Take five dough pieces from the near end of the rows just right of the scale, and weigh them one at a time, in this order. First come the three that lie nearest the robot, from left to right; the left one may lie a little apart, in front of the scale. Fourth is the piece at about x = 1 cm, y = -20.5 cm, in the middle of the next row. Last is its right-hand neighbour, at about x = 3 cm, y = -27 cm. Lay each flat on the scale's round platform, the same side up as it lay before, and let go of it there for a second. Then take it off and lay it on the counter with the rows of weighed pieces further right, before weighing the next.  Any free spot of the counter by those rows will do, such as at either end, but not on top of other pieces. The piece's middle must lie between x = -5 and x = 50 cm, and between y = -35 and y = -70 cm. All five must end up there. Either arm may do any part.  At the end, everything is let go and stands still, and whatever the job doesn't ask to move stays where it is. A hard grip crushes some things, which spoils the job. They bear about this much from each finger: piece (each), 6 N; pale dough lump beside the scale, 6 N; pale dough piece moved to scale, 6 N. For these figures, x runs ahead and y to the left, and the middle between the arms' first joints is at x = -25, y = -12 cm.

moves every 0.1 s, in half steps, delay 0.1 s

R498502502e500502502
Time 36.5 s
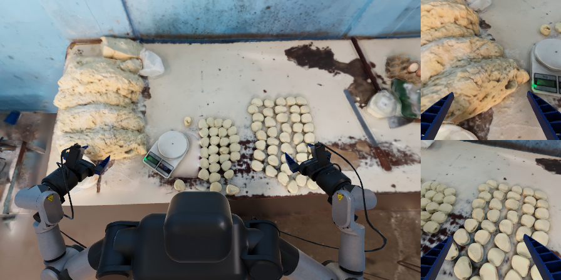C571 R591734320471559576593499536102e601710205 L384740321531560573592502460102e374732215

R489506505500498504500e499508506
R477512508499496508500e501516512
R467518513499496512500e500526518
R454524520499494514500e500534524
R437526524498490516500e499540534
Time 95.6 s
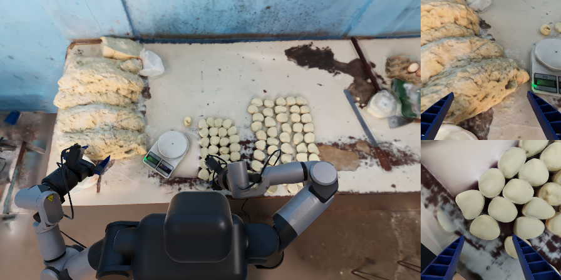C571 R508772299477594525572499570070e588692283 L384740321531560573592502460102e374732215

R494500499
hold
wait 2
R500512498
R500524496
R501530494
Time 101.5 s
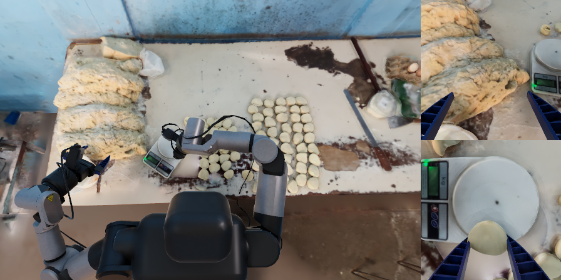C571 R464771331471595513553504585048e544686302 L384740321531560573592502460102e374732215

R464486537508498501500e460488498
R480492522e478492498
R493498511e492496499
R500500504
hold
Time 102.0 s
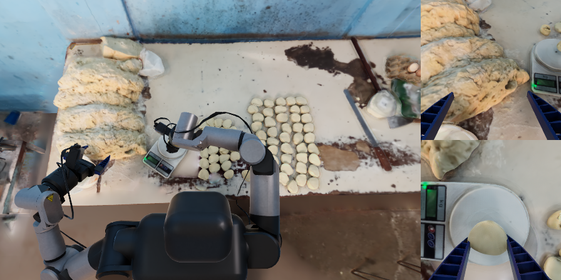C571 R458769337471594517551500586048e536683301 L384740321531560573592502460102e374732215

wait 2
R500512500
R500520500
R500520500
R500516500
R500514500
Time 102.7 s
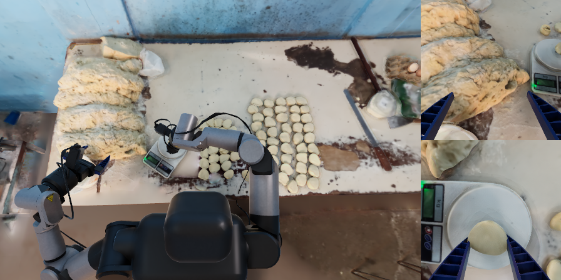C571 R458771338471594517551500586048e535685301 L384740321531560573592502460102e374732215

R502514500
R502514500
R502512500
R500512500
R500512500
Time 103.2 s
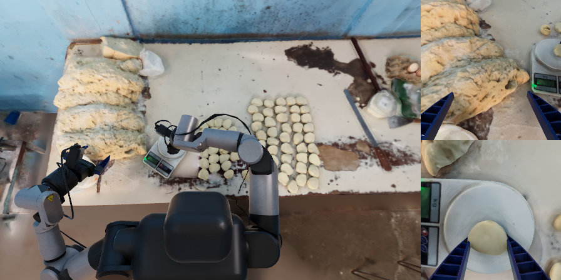C571 R458774338471594517551500586048e535686302 L384740321531560573592502460102e374732215

R500508500502500500524
R500504500502500500524
R500502498500500500514
hold
hold
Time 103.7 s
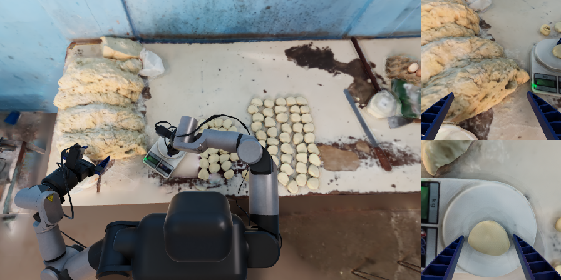C571 R458775337471594518551500586071e535687302 L384740321531560573592502460102e374732215

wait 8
R500500500500500500495
R500500500500500500495
R500500500500500500495
R500500500500500500495
R500500500500500500495
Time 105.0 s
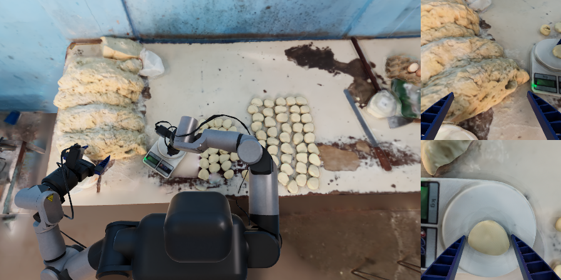C571 R458775337471594518551500586065e535687302 L384740321531560573592502460102e374732215

R500500500500500500495
R500500500500500500495
R500500500500500500495
R500500500500500500495
R500500500500500500495
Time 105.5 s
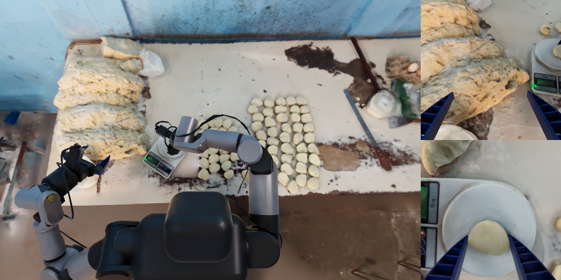C571 R458775337471594518551500586056e535687302 L384740321531560573592502460102e374732215

R500500500500500500495
R500500500500500500495
R500500500500500500495
R500500500500500500495
R500500500500500500495
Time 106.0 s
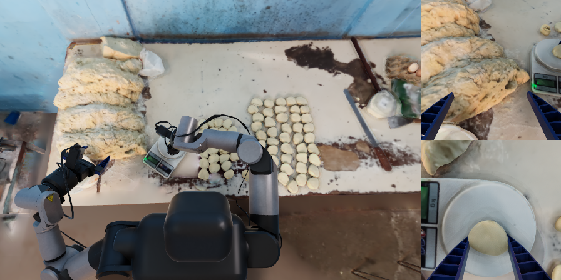C571 R458775337471594518551500586049e535687302 L384740321531560573592502460102e374732215

R500500500500500500495
R500500500500500500495
R500500500500500500495
R500500500500500500508
R500486500
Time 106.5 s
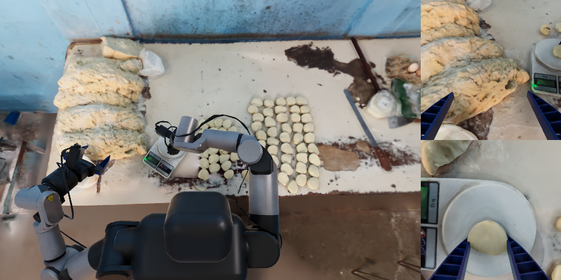C571 R458775337471594518551500586047e535686302 L384740321531560573592502460102e374732215

R500472500
R498476502
R496488500
hold
hold
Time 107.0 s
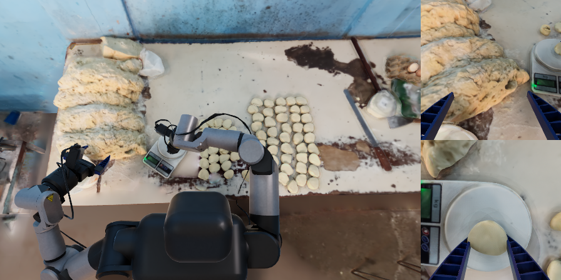C571 R458772338471594518551500586047e537685301 L384740321531560573592502460102e374732215

R510498503e510500501
R538498518498498502500e536504501
R583502536e568506501
R626504548496502504500e601508496
R658508547496502504500e624510484
R685512542e636512469
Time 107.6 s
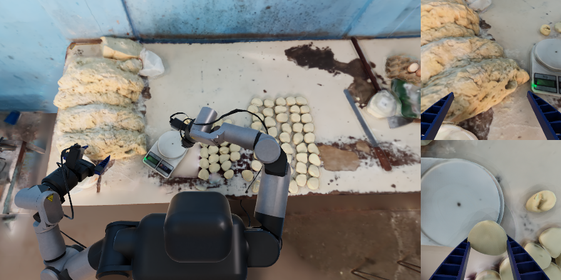C571 R482772347469594515550502587047e554686299 L384740321531560573592502460102e374732215

R703516525498504504500e639510451
R710516508e635504435
R706514494502504498500e622500425
R687510480e602494421
R660506469502502496500e581490425
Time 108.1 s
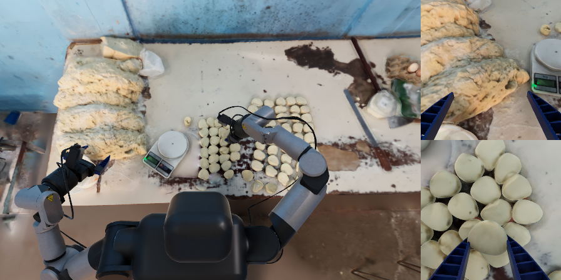C571 R533776348469594516550502587047e584687286 L384740321531560573592502460102e374732215

R621504471e556490439
R570500481e532494463
R525500492e511498485
hold
hold
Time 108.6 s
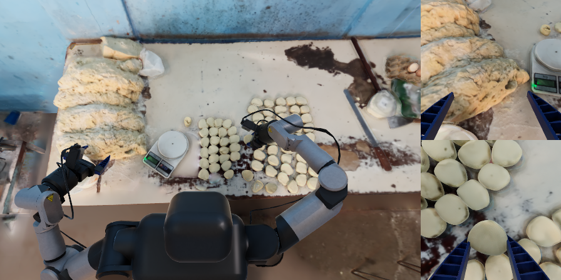C571 R550776344470594517551501586047e594686276 L384740321531560573592502460102e374732215

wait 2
R498508500
R498520500
R500526500
R502528498
R502528498
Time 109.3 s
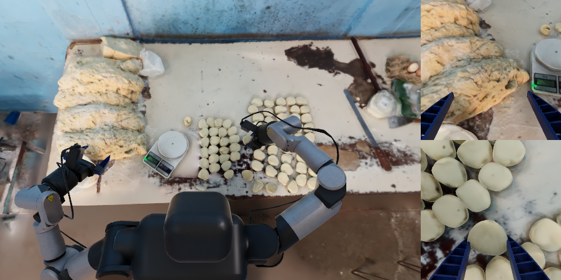C571 R549779344470594517551501586047e594687277 L384740321531560573592502460102e374732215

R502530498
R502524498
R502518498
R502510500500500498517
R502506500500500498517
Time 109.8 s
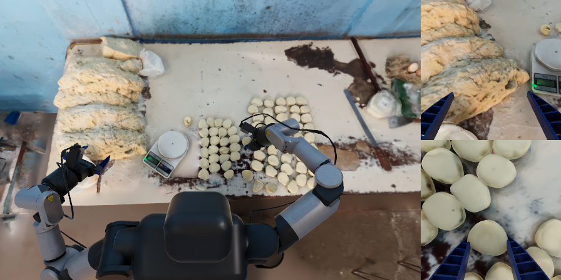C571 R550784344470594517551500586050e593689277 L384740321531560573592502460102e374732215

R500502500500500500511
hold
hold
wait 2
R500488500
R500474500
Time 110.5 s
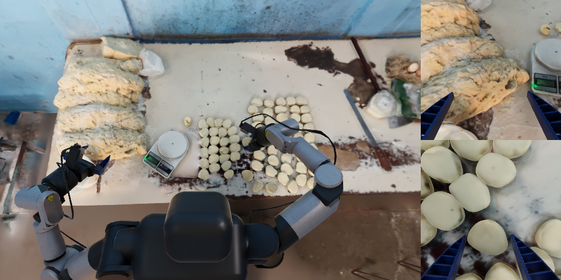C571 R549784344470594517551500586064e593689277 L384740321531560573592502460102e374732215

R502464500
R500462502
R500462502
R500462500
R500476500
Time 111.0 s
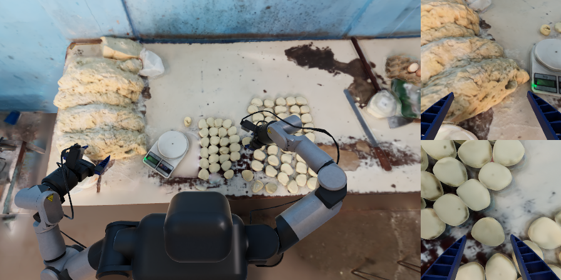C571 R550777344470594517551500586064e594686276 L384740321531560573592502460102e374732215

R500490502
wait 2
R498498498e500498500
R493502487498502498500e502498498
R487506473496502496500e505496494
R478510460497502494500e505494492
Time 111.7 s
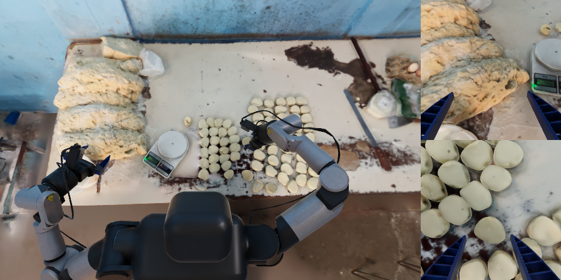C571 R548775342472595517552500585064e594684275 L384740321531560573592502460102e374732215

R473510451499502494500e507492489
R466510440498502496500e509492487
R462510434498502496500e509492487
R457508430500502496500e507492487
R453502425500502500500e509492485
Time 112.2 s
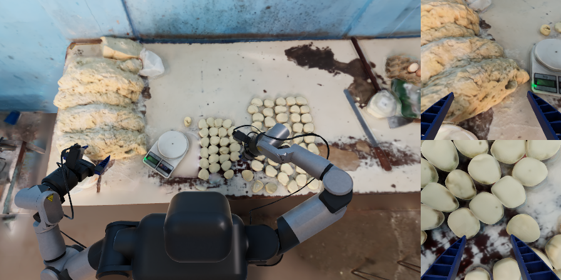C571 R541778329477596517555499583064e596683273 L384740321531560573592502460102e374732215

R451498423502502502500e509492485
R453496425502502504500e507492485
R453494425501500506500e507492487
R458492434501500506500e505494488
R465492442501500506500e505494490
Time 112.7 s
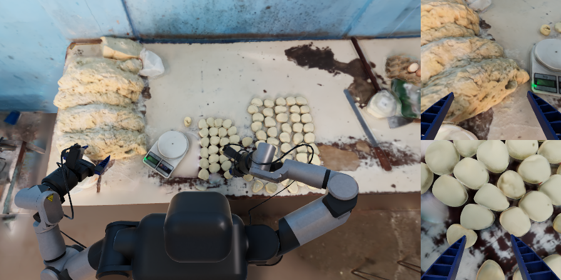C571 R529777311475595519558499582064e598681269 L384740321531560573592502460102e374732215

R474492455e503496492
R485496472e502498496
R495498489e500498498
hold
hold
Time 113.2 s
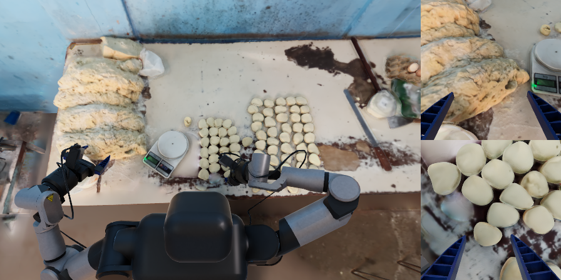C571 R525776304473594520558499582064e598681268 L384740321531560573592502460102e374732215

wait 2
R500510498
R500520496
R499528494
R500528496
R500528498
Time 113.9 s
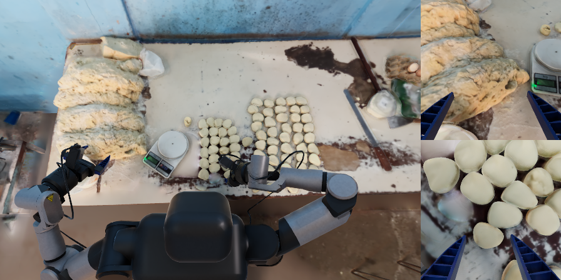C571 R525780303473594520557499582064e598682269 L384740321531560573592502460102e374732215

R500528500
R500522498498502502495
R500516498498502502495
R500510500500500500495
R500504500500500500495
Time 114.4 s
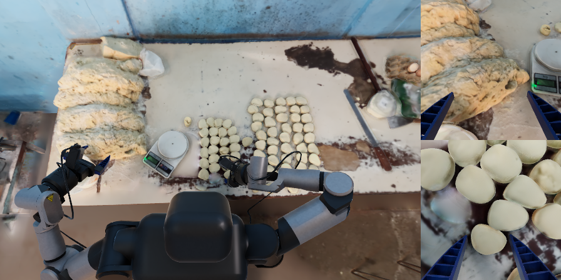C571 R525785303472594520558500582059e598685270 L384740321531560573592502460102e374732215

R500502500500500500495
R500502500500500500495
R500500500500500500495
R500500500500500500495
R500500500500500500495
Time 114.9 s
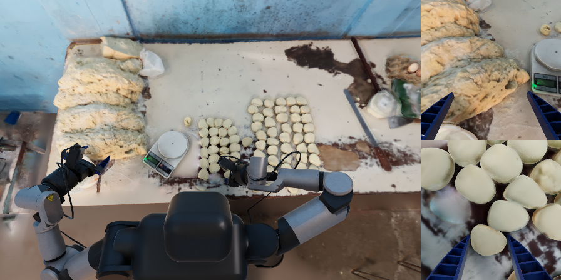C571 R525785303472594520558500582051e598685271 L384740321531560573592502460102e374732215

R500500500500500500495
R500500500500500500495
R500500500500500500495
R500500500500500500495
R500500500500500500495
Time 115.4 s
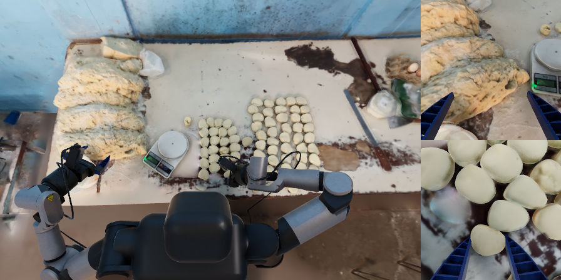C571 R525785303472594520558500582044e598685271 L384740321531560573592502460102e374732215

R500500500500500500495
R500500500500500500495
R500500500500500500495
R500500500500500500495
R500500500500500500495
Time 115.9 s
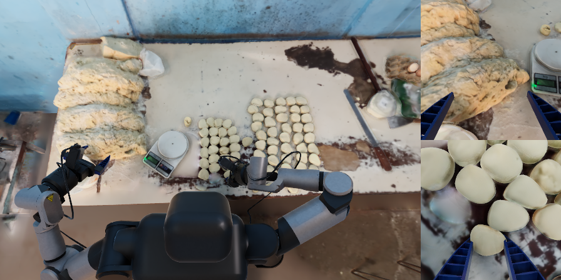C571 R525785303472594520558500582039e598685270 L384740321531560573592502460102e374732215

R500500500500500500508
R500486500
R500472500
R500464504
R499462506
